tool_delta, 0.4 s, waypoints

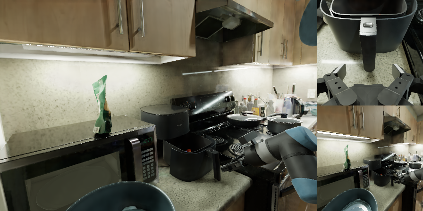R 276 356 605, -49 62 61, 78 0 62, 85. Camera 450, -1 14 99, 100 5 0

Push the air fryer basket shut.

R485499575501499499501
